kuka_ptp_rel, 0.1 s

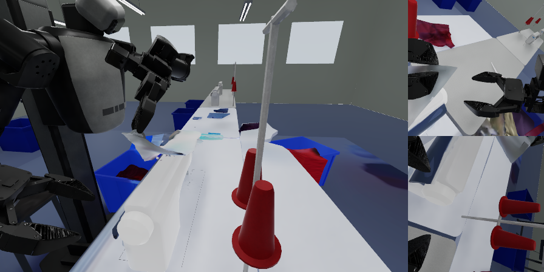R joints 31 -8 -60 -140 -3 42 78, 279 -436 240, 76 33 -56, 41 -91 2, 92. L joints -82 11 -82 -116 28 43 -22, 324 -301 364, 7 -84 -54, -69 35 -64, 9. Camera 512 -667 496, -10 93 -36, 99 11 0

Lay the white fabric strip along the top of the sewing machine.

L: PTP_REL {A1 1.48, A2 -1.63, A3 -0.87, A4 0.17, A5 -0.31, A6 2.64, A7 3.52}
L: GRIP(0.0)
